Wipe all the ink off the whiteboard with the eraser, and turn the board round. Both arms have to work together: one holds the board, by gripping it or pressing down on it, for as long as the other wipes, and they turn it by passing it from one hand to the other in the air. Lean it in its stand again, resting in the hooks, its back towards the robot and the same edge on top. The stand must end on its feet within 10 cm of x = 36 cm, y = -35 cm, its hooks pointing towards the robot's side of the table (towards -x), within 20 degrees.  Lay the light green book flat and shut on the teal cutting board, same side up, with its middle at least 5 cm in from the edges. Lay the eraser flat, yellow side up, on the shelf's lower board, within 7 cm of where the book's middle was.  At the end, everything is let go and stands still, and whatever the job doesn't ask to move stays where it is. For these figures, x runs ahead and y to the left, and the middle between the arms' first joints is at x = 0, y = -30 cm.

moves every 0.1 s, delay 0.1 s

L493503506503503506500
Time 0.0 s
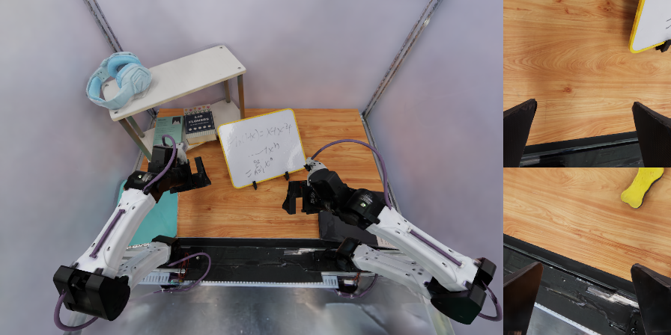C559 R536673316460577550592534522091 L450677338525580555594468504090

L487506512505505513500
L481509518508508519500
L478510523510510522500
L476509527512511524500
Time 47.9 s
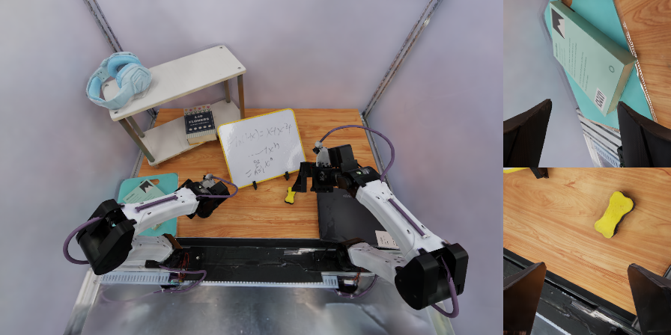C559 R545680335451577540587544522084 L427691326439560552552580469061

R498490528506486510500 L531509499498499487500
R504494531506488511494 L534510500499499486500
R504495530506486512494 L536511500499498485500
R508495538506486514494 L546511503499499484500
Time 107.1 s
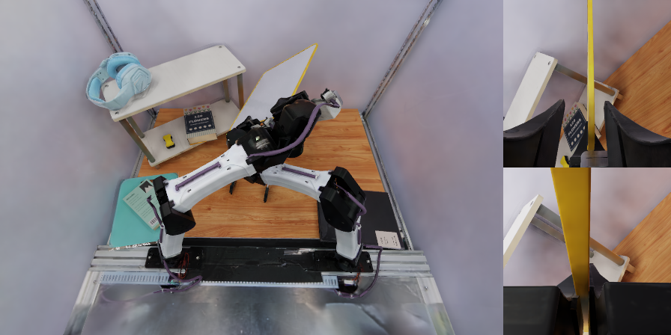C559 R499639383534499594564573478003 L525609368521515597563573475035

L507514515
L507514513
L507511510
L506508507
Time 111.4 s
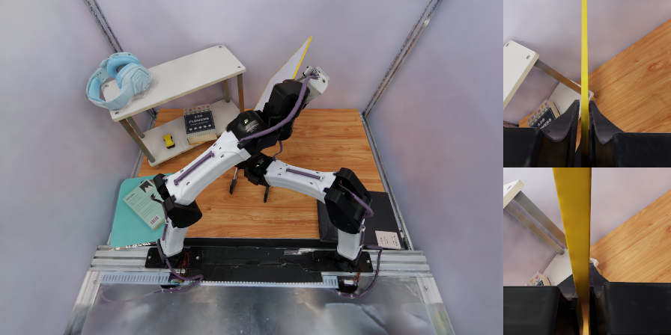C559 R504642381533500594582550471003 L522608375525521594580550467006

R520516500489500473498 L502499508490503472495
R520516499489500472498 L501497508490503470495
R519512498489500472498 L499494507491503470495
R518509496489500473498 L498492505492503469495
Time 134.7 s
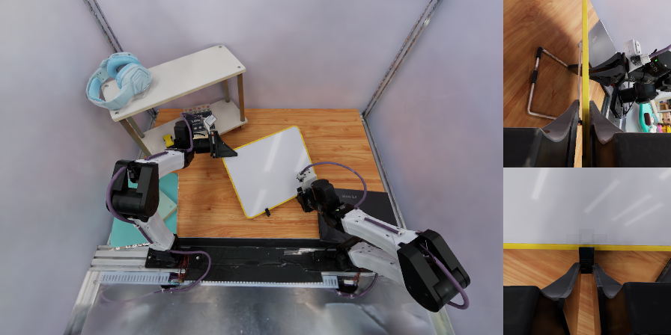C559 R549709336466569564588499547013 L485671368597515521523416450006

L504503493
L504503493
L504503493
L504503494
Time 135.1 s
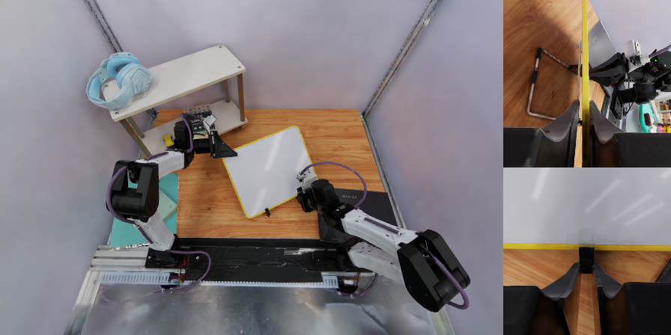C559 R549709336466569564588499547013 L485671368597515521523417450006

L503504494
L503504495
L503504495
L503504495
L503504496
L506504497499503501495
L508504499499505501495
L508504499499505501495
L510504500498506501495
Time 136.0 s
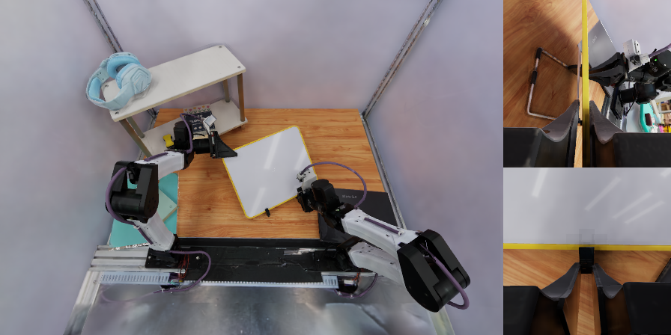C559 R549709336466569564588499547013 L485670367597515520523417449006

L510505501498507501495
L510505501498506501495
L508507500497506500495
L506508499496505500495
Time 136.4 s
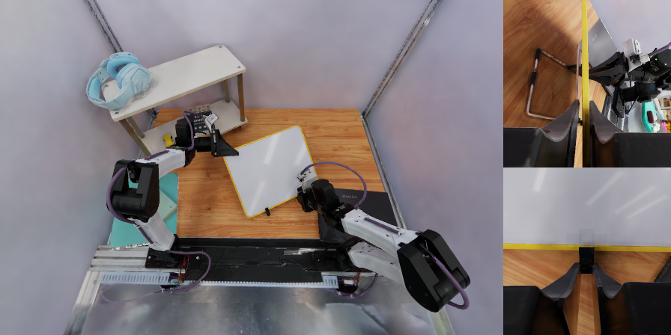C559 R549709336467569565589499546013 L486670368597515519523418448006

L506508499496505500495
L506508499496504500495
L506507498496504500495
L506507498496504500495
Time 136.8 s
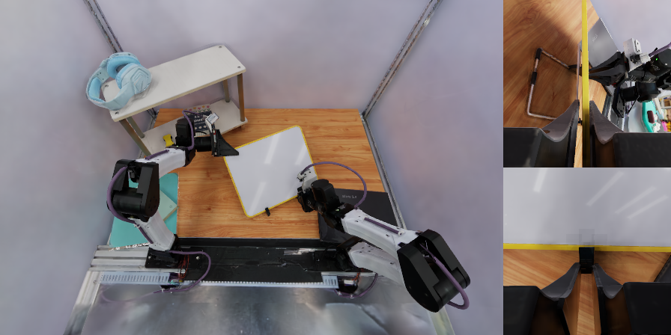C559 R549709336467569565589499546013 L486670368597516519523418448006

L506507498496504500495
L505506500496504500540
L504504502496504500540
R500496500 L491507495497503499534
R500491500 L472508496
R500489500500500500490 L459510494501494500500
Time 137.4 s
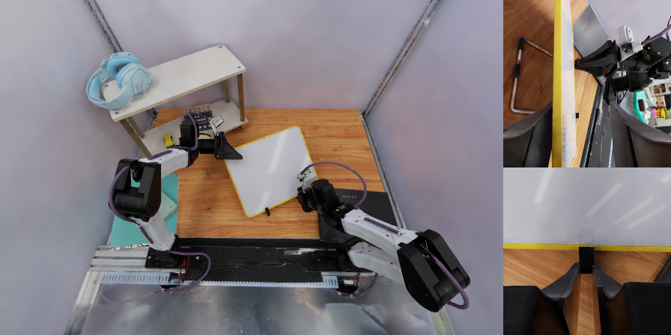C559 R549709336467569565589500546013 L488671363599514509517416449045

R500487500 L451510488501492500500
R499486502 L453506487503492500500
R498487506502508501490 L454506487504493500500
R497487510503515502490 L456509488503494501500
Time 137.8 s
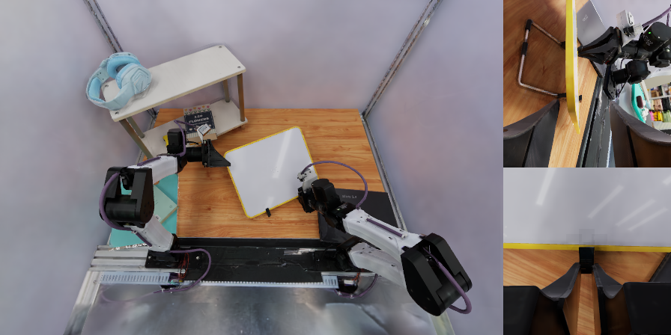C559 R549708334468571563589500545013 L476673356598512514518415450045

R497488511504516502490 L465510492501495502500
R495488513505518502490 L477509496500496502500
R494488513505519502490 L487505501501497502500
R491488514505519502490 L490501506502497502500
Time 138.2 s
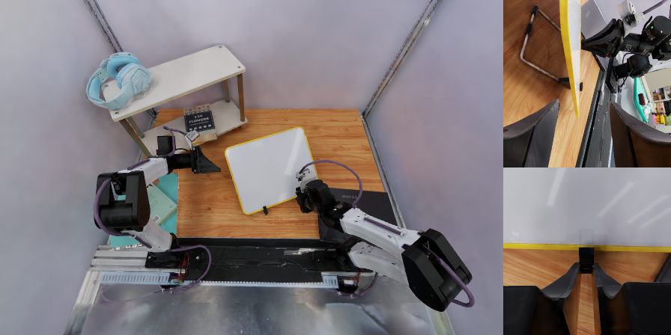C559 R547708334475572565593500536013 L469676352598512515518415450045

R491487514506520502490 L490499509502497502500
R490487515507520502490 L491499510501496502500
R489487516507519503490 L491498511501496502500
R493487516508516503490 L491498512502496502500
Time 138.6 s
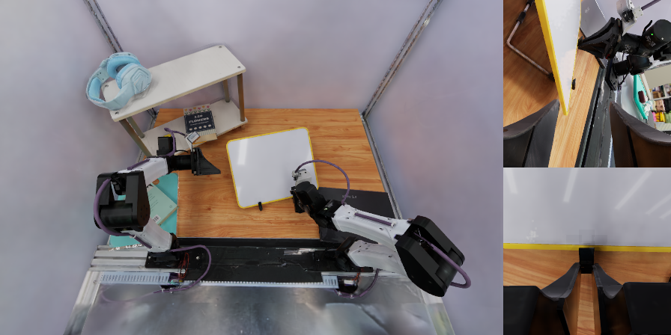C559 R543709334483572567597500525013 L469676351598512515518415450045

R495488515507513502490 L493498511502497502500
R496490513507509502490 L496500507
R494492512506507501490 L499503503
R493495510505505501490 L499505501
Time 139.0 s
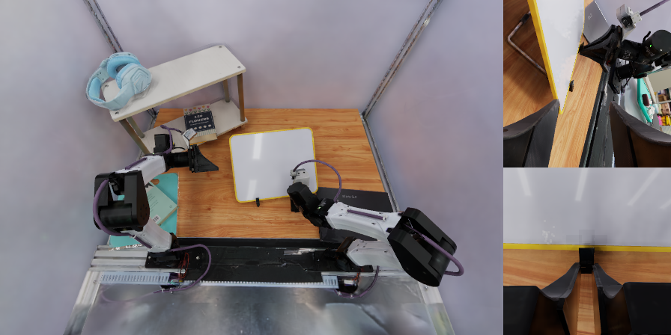C559 R542709335489572569599499516013 L467674354598512517519417448045

R492497509505504500490 L499505501
R493498508504503500490 L499505501
R495498506504502500490 L500504502
R498498505503501500490 L500503501
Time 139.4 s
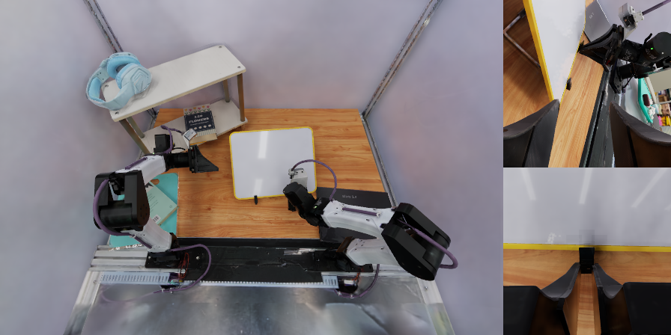C559 R540709337491570571599499513013 L467675354598513518521417449045

R499498503 L500501501
R499498503
R499498503
R499498503
R499498503
R499498503
R499498503502501500524
R499498503502501500524
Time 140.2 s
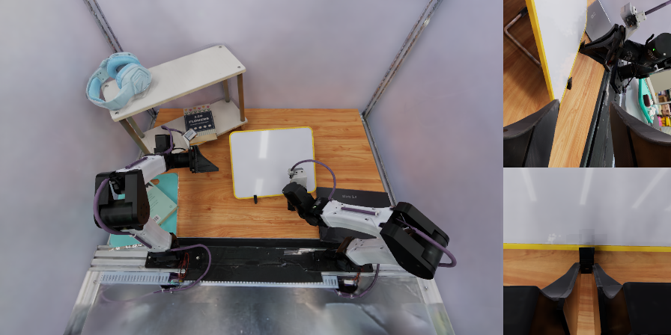C559 R540709337492570571599499513013 L467676354597514518521417449045

R499497503502500500521
R499495504503500501500
R499493504503500501500
R499494504503500501500
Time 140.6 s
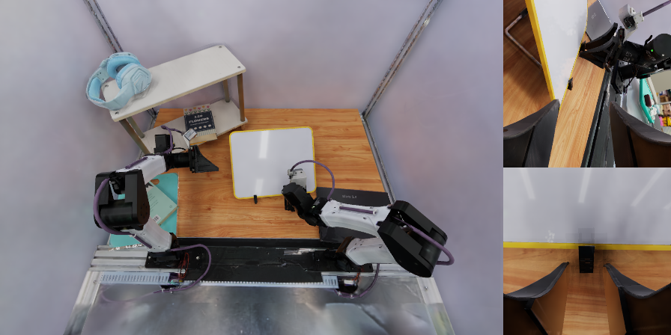C559 R540710337492570571599498513036 L467675354597514518521417448045

R499494503
R499483494
R500472485
R502463476
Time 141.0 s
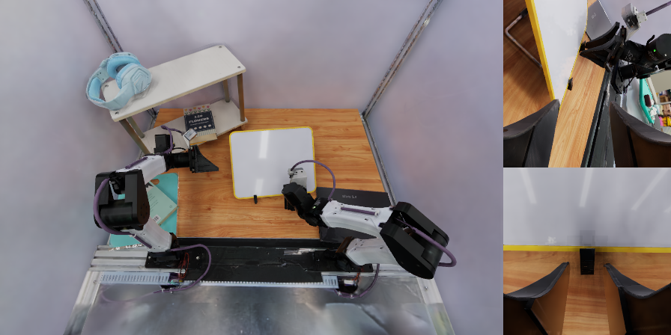C559 R539706336490568573599499514036 L467675354597514518521417449045

R505460472
R508475478497503497500
R511493485495503495500
R513507491494504493500
